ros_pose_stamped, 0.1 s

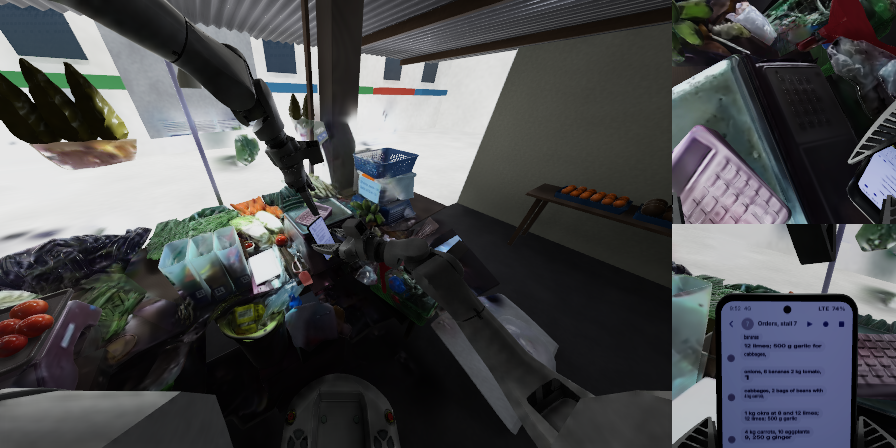R 445 71 295, 62 72 -32, 79 -59 20, 78. L 507 103 421, 37 -30 -88, -93 -17 -33, 111. Base. Camera -99 25 722, 83 0 -55, 0 -100 0
right_pose: {position: {x: 0.4449, y: 0.0713, z: 0.2955}, orientation: {x: -0.699, y: -0.415, z: -0.552, w: 0.185}}
right_gripper: {position: 0.0783}
left_pose: {position: {x: 0.5071, y: 0.1028, z: 0.4210}, orientation: {x: -0.727, y: 0.642, z: -0.243, w: 0.011}}
left_gripper: {position: 0.1111}
base: {forward: 0.0000, left: 0.0000, turn_left: 0.000}

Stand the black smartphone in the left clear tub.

right_pose: {position: {x: 0.4476, y: 0.0677, z: 0.3107}, orientation: {x: -0.663, y: -0.437, z: -0.576, w: 0.193}}
right_gripper: {position: 0.0717}
left_pose: {position: {x: 0.4869, y: 0.0998, z: 0.4356}, orientation: {x: -0.679, y: 0.694, z: -0.237, w: 0.026}}
left_gripper: {position: 0.1104}
